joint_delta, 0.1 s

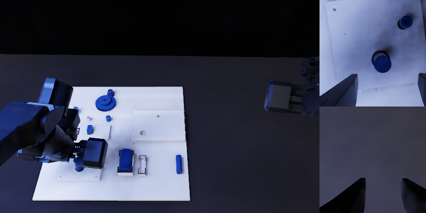R joints -8 67 57 -36 1 1, 332 -301 212, 69 -11 -71, -16 -99 0, 27. L joints -7 71 45 -47 0 -1, 250 219 86, 29 -4 -96, -11 -99 1, 46. Camera -117 2 705, 65 2 -76, 2 -100 0

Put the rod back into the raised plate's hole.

R500500500500500500501 L500500500500500500499
